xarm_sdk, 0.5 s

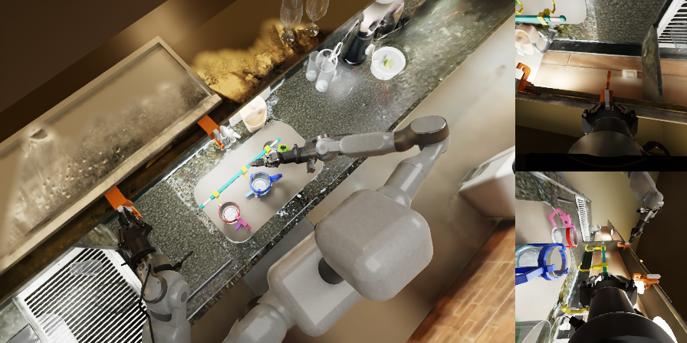R 423 -60 209, 44 90 1, 0 -1 100, 12. L 473 353 445, 93 1 -36, -6 99 -13, 14. Camera 132 133 1272, 23 -18 -96, -62 -79 0
right.set_servo_cartesian([423.2, -60.5, 209.5, 89.3, -0.3, 154.2])
right.set_gripper_position(113)
left.set_servo_cartesian([472.6, 352.7, 444.5, -161.0, 67.3, -159.1])
left.set_gripper_position(132)

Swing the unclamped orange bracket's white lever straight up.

right.set_servo_cartesian([423.2, -60.5, 209.6, 89.3, -0.3, 154.2])
right.set_gripper_position(0)
left.set_servo_cartesian([474.8, 341.6, 453.6, -200.5, 68.3, -195.9])
left.set_gripper_position(0)
